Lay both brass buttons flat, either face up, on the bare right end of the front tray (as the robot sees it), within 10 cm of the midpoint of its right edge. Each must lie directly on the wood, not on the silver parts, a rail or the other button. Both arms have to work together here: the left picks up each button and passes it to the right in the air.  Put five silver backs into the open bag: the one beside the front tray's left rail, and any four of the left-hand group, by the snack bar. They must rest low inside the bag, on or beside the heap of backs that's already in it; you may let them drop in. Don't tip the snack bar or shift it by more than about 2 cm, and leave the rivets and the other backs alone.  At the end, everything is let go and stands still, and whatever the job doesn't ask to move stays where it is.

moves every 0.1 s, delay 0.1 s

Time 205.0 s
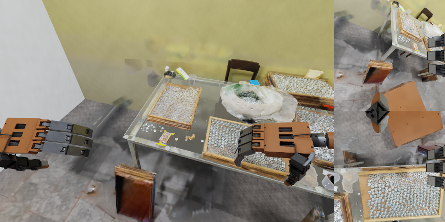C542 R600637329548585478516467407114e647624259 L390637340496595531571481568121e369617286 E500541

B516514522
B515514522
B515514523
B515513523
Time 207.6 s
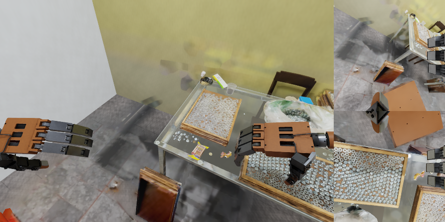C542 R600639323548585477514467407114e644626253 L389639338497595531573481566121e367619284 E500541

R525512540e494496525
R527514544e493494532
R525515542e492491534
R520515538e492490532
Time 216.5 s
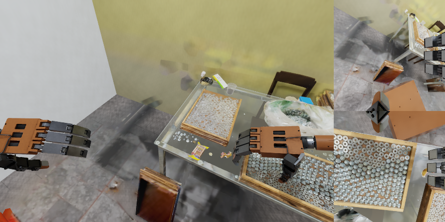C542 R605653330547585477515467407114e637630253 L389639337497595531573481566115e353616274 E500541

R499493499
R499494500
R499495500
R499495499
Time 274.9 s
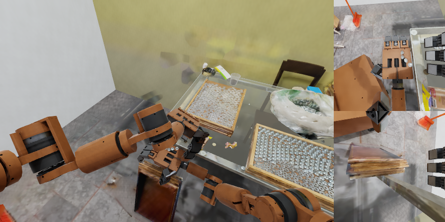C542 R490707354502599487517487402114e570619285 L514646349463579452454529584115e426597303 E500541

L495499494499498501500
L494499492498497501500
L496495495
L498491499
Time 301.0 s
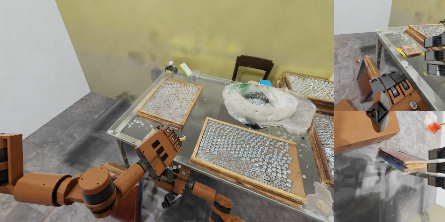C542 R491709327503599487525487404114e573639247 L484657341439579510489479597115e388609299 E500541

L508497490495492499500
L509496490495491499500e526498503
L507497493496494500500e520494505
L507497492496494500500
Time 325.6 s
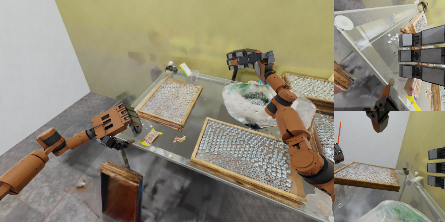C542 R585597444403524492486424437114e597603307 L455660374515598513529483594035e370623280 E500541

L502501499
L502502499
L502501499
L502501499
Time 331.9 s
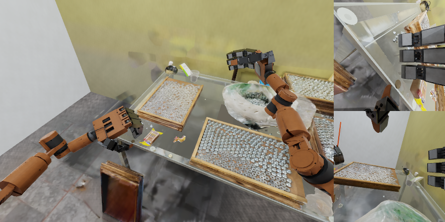C542 R585597444403524492486424437114e597603307 L455665374515598513528483594032e372624280 E500541

L502498499
L502498499
L502498499
L501500499
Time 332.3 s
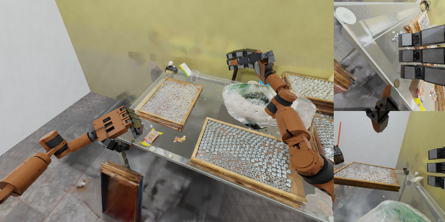C542 R585597444403524492486424437114e597603307 L456664374514598513528483594032e372624280 E500541

L501501499
L501501500
L500501500
L500501500
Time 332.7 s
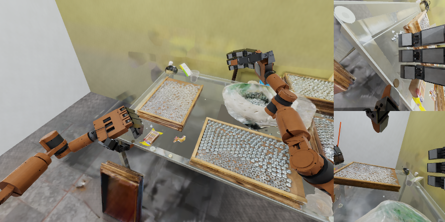C542 R585597444403524492486424437114e597603307 L456664374515598513528483594032e372624280 E500541

hold
hold
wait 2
L502497499501501499500
L504494498
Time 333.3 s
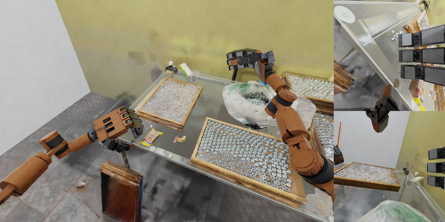C542 R585597444403524492486424437114e597603307 L456664374515598514529483594032e372624280 E500541

L503497498
L501500498
L500501500
L500501500
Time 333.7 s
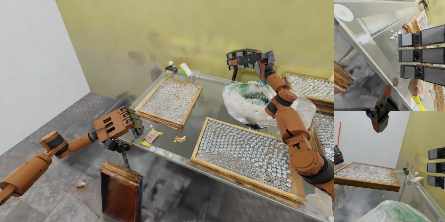C542 R585597444403524492486424437114e597603307 L457664373515598514529482594032e372624280 E500541

hold
hold
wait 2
L501500500500500500495
L501501500500500500495
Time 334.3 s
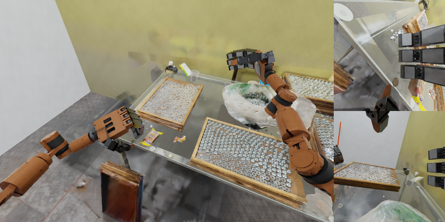C542 R585597444403524492486424437114e597603307 L457664373515598514529482594025e373624280 E500541

L502502499
L502502499
L501502500499500501496
L500502500
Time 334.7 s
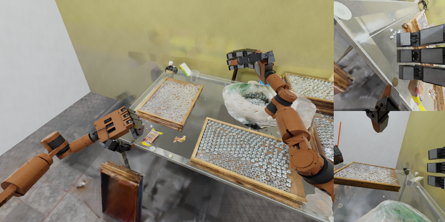C542 R585597444403524492486424437114e597603307 L458665373515598514529482594020e373624280 E500541

L500502499500500500496
L500503499500500500495
L500503500
L501502500
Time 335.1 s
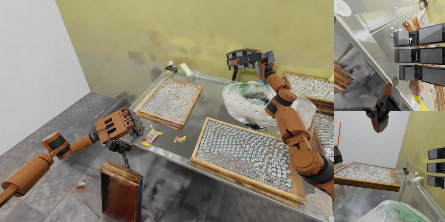C542 R585597444403524492486424437114e597603307 L458665373515598514529482594016e373624280 E500541

L501502500
hold
hold
hold
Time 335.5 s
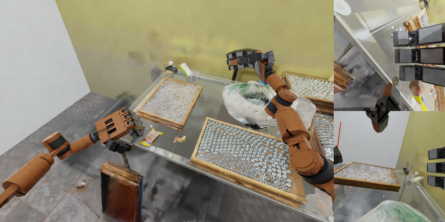C542 R585597444403524492486424437114e597603307 L458666373515598513529483594016e374624281 E500541

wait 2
R500499500500499500460 L499499500
R500499500500499500460 L499497500
R500500500500500500490 L500494500
R501500500500500500482 L500491500
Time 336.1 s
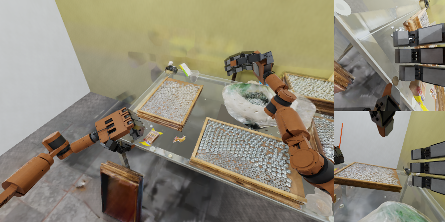C542 R584598444403523491488423437064e597603307 L458665373515598513529483594016e373624280 E500541

R500500500500500500506 L500491500
L500495500
L500495500
L501494500
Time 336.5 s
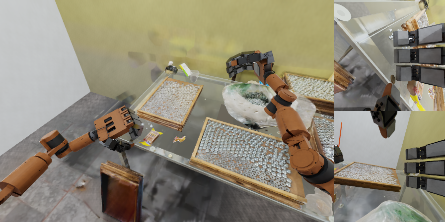C542 R584598444403524491487424437058e597603307 L457663373514598513529483594016e371624280 E500541

L500493501
L500494501
L501494501
L501495501
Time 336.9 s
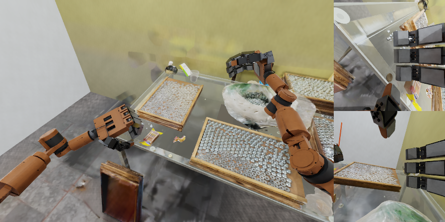C542 R584598444403524491487424437058e597603307 L458661373514598513529484594016e370623279 E500541

L500495501
L500497500
L501497501
L501497502
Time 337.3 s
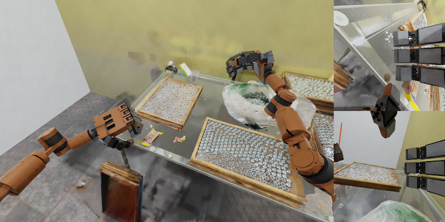C542 R584598444403524491487424437058e597603307 L458660373514598513529484594016e369623280 E500541

L501497502
L501497501
L501497501
L501497501
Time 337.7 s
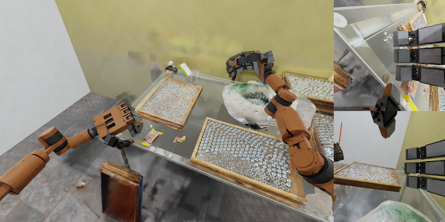C542 R584598444403524491487424437058e597603307 L458659374514598513529484594016e369623280 E500541

L501498502
L501497502
L501497501
L500498501
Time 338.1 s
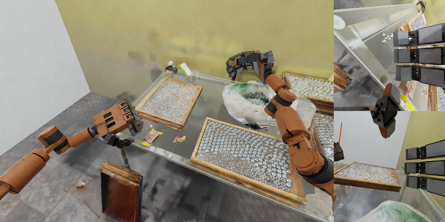C542 R584598444403524491487424437058e597603307 L458658374514598513529483594016e369622280 E500541

L501498501
L501497502
L501497501
L501498501
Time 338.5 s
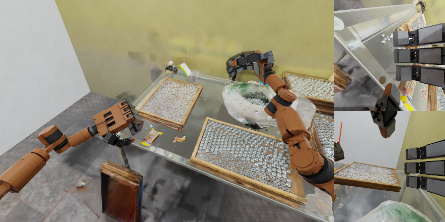C542 R584598444403524491487424437058e597603307 L458657375514598513529484594016e369622281 E500541

hold
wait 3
L495500499500500500523
L490501497500500500523
L489502497500500499505
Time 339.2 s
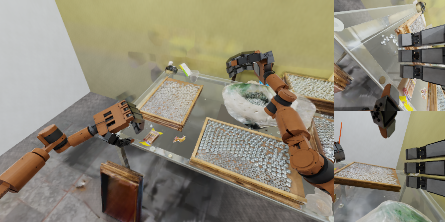C542 R584598444403524491487424437058e597603307 L457657375514598513529484594036e369622281 E500541

L491502497
L494504498
L495506499
L496506499
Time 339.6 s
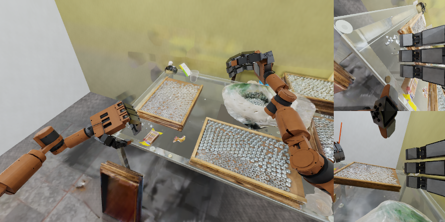C542 R584598444403524491487424437058e597603307 L454658374515598513529483594037e368622280 E500541

L497506499
L498503500
L500503500
L501504500
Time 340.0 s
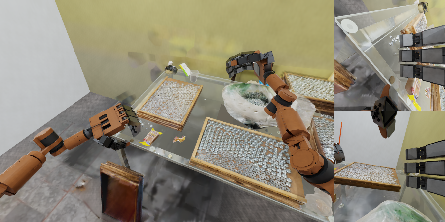C542 R584598444403524491487424437058e597603307 L453660373515598513529483594037e368622280 E500541

L501504500
L501504500
L501504500
L501503499
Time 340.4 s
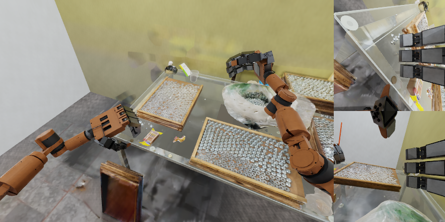C542 R584598444403524491487424437058e597603307 L453662373515598513529483594037e369623280 E500541

hold
L501501501
L501502501
L501502500
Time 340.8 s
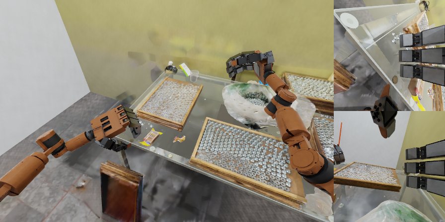C542 R584598444403524491487424437058e597603307 L454663373515598513529483594037e370623280 E500541

L501502500
L501502500
L501502501
L501501501
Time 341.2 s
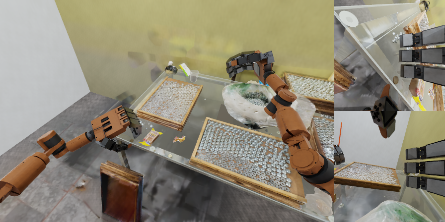C542 R584598444403524491487424437058e597603307 L454663373516598513529483594037e371623280 E500541

L501501501501500501493
L501502500501500501493
L501503500
L501503500
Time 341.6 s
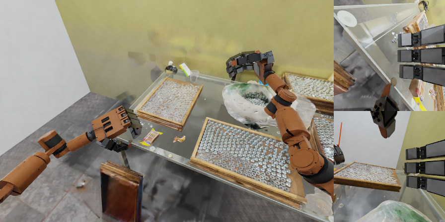C542 R584598444403524491487424437058e597603307 L455664374515598514530482594029e371623281 E500541

hold
hold
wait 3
L500500501499499500500
hold
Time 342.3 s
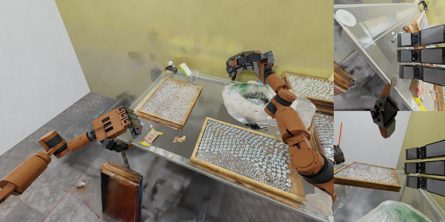C542 R584598444403524491487424437058e597603307 L455664374515598514529482594029e372623281 E500541

L500501501499500500493
L500501500500500500493
L500502500500500500496
L500502500500500500495
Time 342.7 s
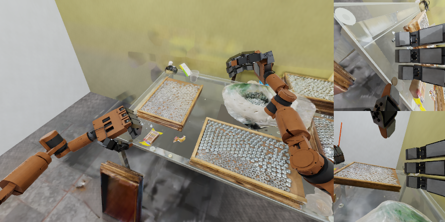C542 R584598444403524491487424437058e597603307 L455664374515598513529483594017e372623281 E500541

L500502500
L500501500
L500502500
L500502500
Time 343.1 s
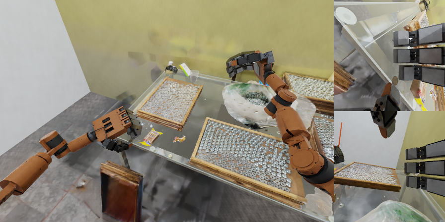C542 R584598444403524491487424437058e597603307 L455665374515598514529482594016e373623281 E500541

hold
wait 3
L499499500499500500507
L499498500499500500507
L500496501500500500509
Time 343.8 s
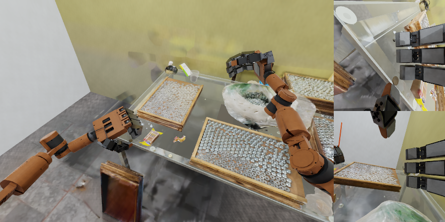C542 R584598444403524491487424437058e597603307 L455665374515598514529483594021e373623281 E500541

L500494501500500500510
L499496501
L498498501
L498499501
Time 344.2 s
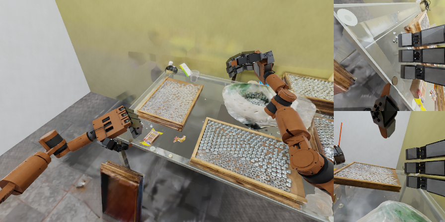C542 R584598444403524491487424437058e597603307 L455664374515598513529483594030e372623281 E500541

L498498501
L498498501
L498498502
L498498501
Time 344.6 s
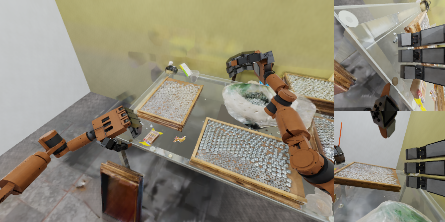C542 R584598444403524491487424437058e597603307 L454664374515598513529483594030e372623281 E500541

L499499501
L499501501
L500501500
L500501500
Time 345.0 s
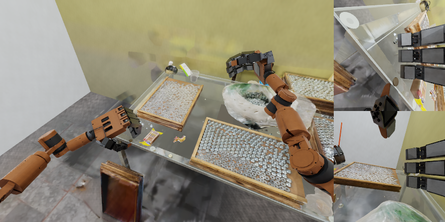C542 R584598444403524491487424437058e597603307 L454664374515598513529483594030e372623282 E500541

hold
hold
hold
hold
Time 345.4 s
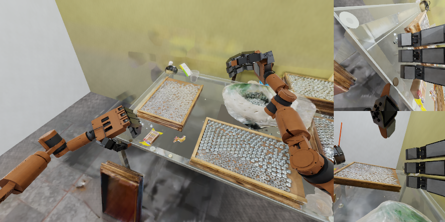C542 R584598444403524491487424437058e597603307 L454664374516598513529483594030e372623282 E500541

hold
L499500501
L499501501500500500492
L499501501500500500492
L499501501500500500496
L500501501500500500495
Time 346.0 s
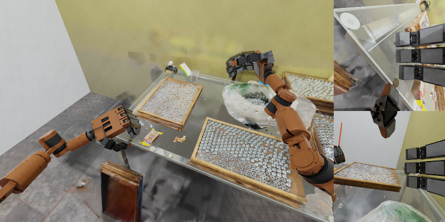C542 R584598444403524491487424437058e597603307 L453665375515598513530483594018e373622282 E500541

L500501500
L500501500
L500502500
hold
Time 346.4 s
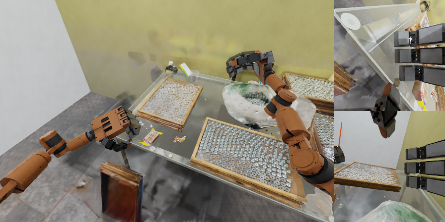C542 R584598444403524491487424437058e597603307 L453665375515598513529483594017e373622283 E500541

hold
hold
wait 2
L500498500
L500496500
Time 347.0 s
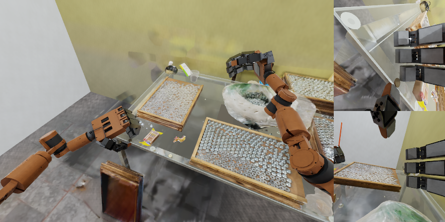C542 R584598444403524491487424437058e597603307 L453666375515598513529483594016e373622282 E500541

L500491500
L500486500
L500483501
L500481502
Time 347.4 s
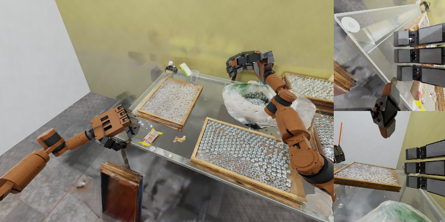C542 R584598444403524491487424437058e597603307 L453662375514598513529483594016e371622282 E500541

L502482505
L503484508
L502491506
L501496502
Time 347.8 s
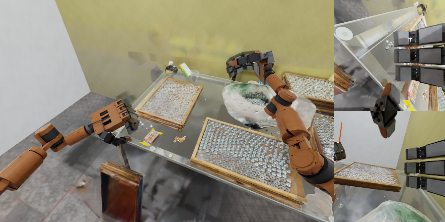C542 R584598444403524491487424437058e597603307 L453657377515598513529483594016e369621282 E500541

hold
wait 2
L498500497500500500520
L496501493500500500520
L495502493
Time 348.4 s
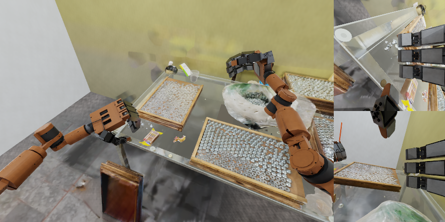C542 R584598444403524491487424437058e597603307 L453656377514598513529483594035e368621282 E500541

L496504496
L498505498
L499506498500500499505
L499505498500500499505
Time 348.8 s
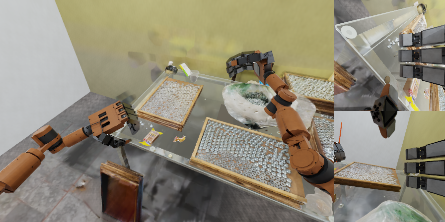C542 R584598444403524491487424437058e597603307 L452658375514598513529483594037e367621280 E500541

L500504498
L500503500
L500503501
L500503500
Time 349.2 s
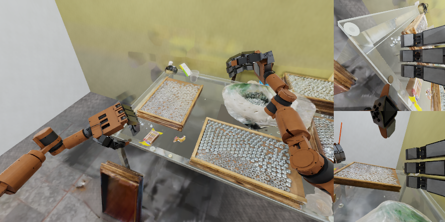C542 R584598444403524491487424437058e597603307 L452660374515598513529483594040e368622280 E500541

L500503500
L499503500
L499503500
L500502501
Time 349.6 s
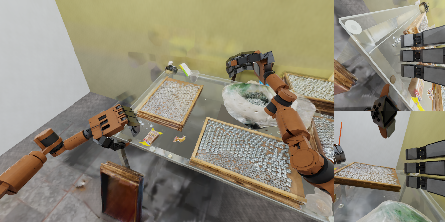C542 R584598444403524491487424437058e597603307 L452662374515598513529483594040e369622280 E500541

hold
L500501501
hold
L500501501
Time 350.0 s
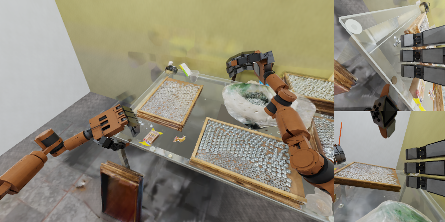C542 R584598444403524491487424437058e597603307 L452663374515598513529483594040e370622281 E500541

L500502501
L500502501
L500501501
L500502501
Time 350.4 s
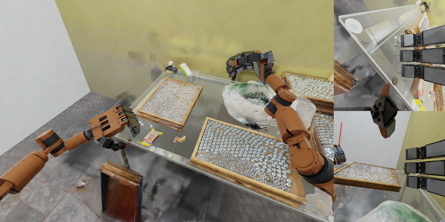C542 R584598444403524491487424437058e597603307 L452663375515598513529483594040e371622281 E500541

hold
L500501501500499500495
L500501501500500501495
hold
